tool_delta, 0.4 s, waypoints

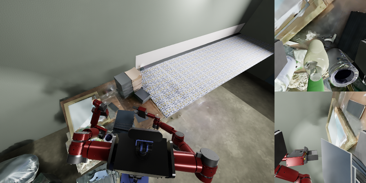R 1 1092 627, -89 14 43, 13 99 -6, 78. L -341 1102 541, 3 100 0, 99 -3 -11, 78. Camera 1370, 2 77 63, 100 -3 0

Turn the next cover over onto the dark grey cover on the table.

R499500521500500500494 L500500500500500500499
